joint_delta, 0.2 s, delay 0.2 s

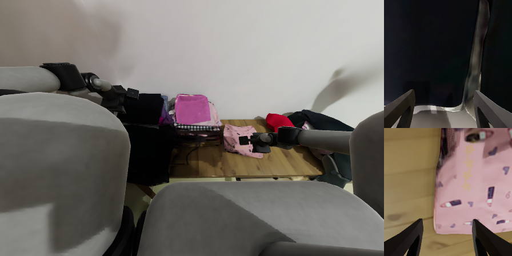R joints -39 82 -66 -127 -6 39 -33, 409 -294 111, 27 -3 -96, 96 -9 27, 48. L joints -47 94 -40 -117 4 14 -54, 506 382 320, 40 -1 -92, -92 -3 -40, 57. Torso joints 709. Base. Camera 64 58 624, 70 -1 -71, -1 -100 0

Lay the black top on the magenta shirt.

R497505500495502500499501 L506523492496489457522499
